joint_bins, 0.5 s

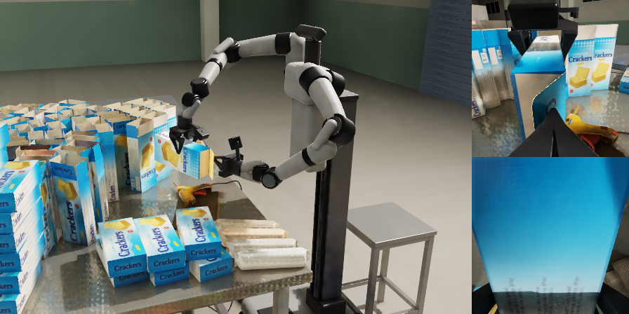R joints -81 29 -82 -89 -3 23 -70, 480 -67 241, 5 -7 -100, 87 49 1, 55. L joints -23 64 -64 -108 38 -40 -14, 395 55 233, 49 -87 5, -87 -49 -4, 0. Camera 919 1697 871, -32 -88 -34, -94 35 0

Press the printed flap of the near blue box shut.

128 128 128 128 128 128 128 141 124 105 140 145 137 142 117 0
